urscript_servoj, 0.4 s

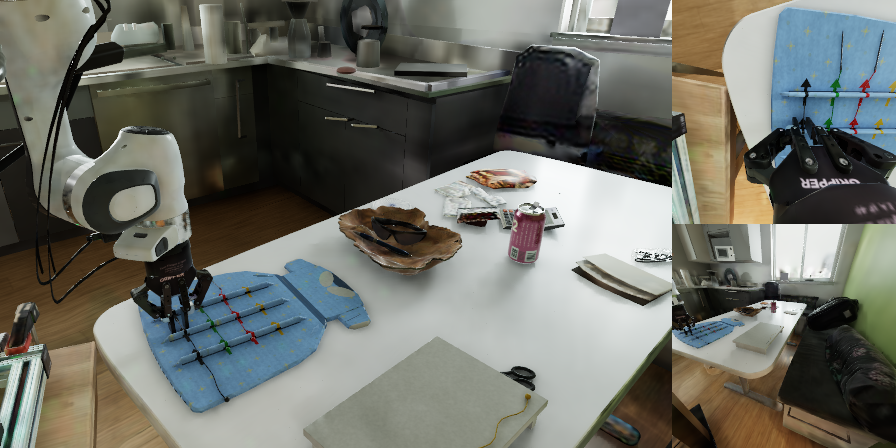R joints 52 18 -5 -154 13 174 114, 281 273 23, 0 0 -100, 98 19 0, 20. Camera 277 -510 572, 32 84 -44, 93 -36 0
servoj([0.9158, 0.3229, -0.0885, -2.6944, 0.2208, 3.0350, 1.9881])
rq_move(196)

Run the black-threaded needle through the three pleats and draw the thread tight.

servoj([0.9095, 0.3399, -0.0843, -2.6822, 0.2202, 3.0453, 1.9866])
rq_move(197)
